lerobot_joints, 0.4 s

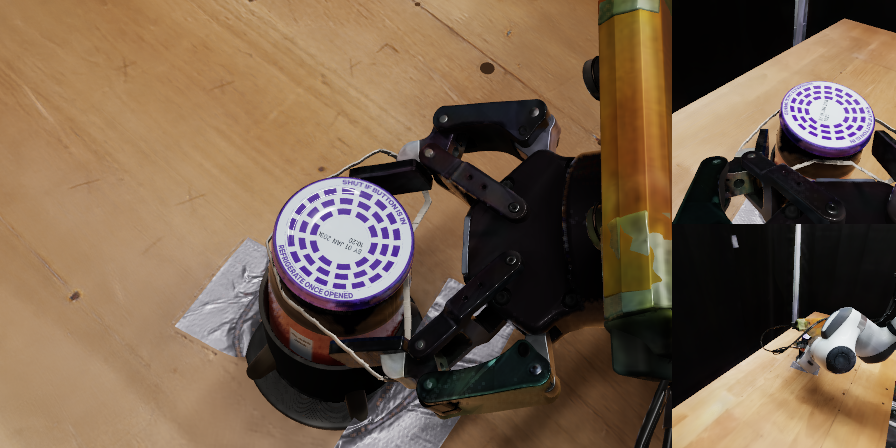R joints 34 38 -9 -109 -86 124 -38, 661 113 104, 61 -67 -43, -73 -68 2, 87. Camera 807 270 572, -30 -34 -89, -74 67 0
{"j1.pos": 34.3, "j2.pos": 37.9, "j3.pos": -9.4, "j4.pos": -109.2, "j5.pos": -85.9, "j6.pos": 123.7, "j7.pos": -37.6, "grip.pos": 99}

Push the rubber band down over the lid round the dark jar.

{"j1.pos": 44.3, "j2.pos": 47.0, "j3.pos": -11.2, "j4.pos": -107.1, "j5.pos": -90.8, "j6.pos": 105.9, "j7.pos": -25.9, "grip.pos": 94}
